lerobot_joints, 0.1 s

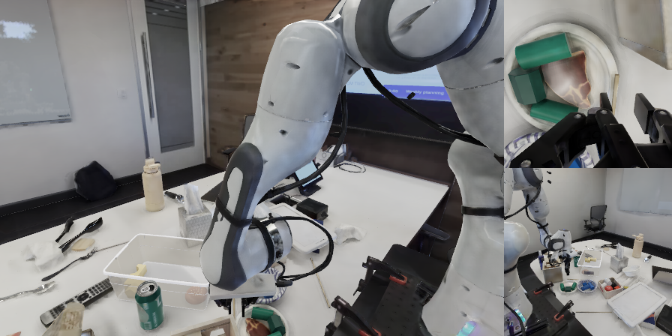R joints 47 40 -13 -133 45 168 33, 419 210 90, -1 1 -100, 66 75 0, 29. Camera 79 545 657, 63 -70 -35, -74 -68 3
{"j1.pos": 47.4, "j2.pos": 40.5, "j3.pos": -13.2, "j4.pos": -132.6, "j5.pos": 45.4, "j6.pos": 168.4, "j7.pos": 32.6, "grip.pos": 33}

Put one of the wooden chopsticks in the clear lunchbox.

{"j1.pos": 46.8, "j2.pos": 41.0, "j3.pos": -12.6, "j4.pos": -132.4, "j5.pos": 45.9, "j6.pos": 169.4, "j7.pos": 32.4, "grip.pos": 32}
